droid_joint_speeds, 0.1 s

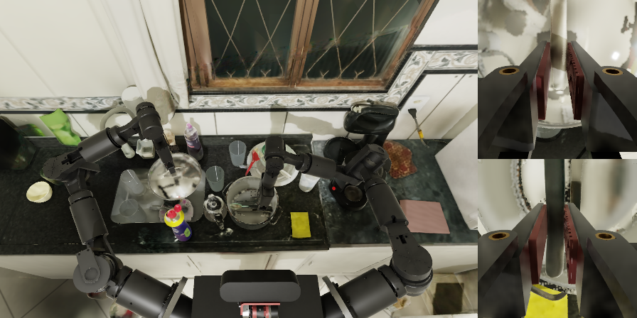R joints -13 72 44 -91 76 108 -1, 337 -45 135, 0 7 -100, 100 -3 0, 13. L joints -12 37 -20 -90 -106 105 -3, 460 325 250, 0 1 -100, -90 -44 0, 12. Camera -86 34 1227, 52 1 -86, 0 -100 -1

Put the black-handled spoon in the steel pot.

[-0.10, 0.00, -0.06, -0.02, -0.08, -0.10, -0.03, 1.00, 0.00, 0.00, 0.00, 0.00, 0.00, 0.00, 0.00, 1.00]
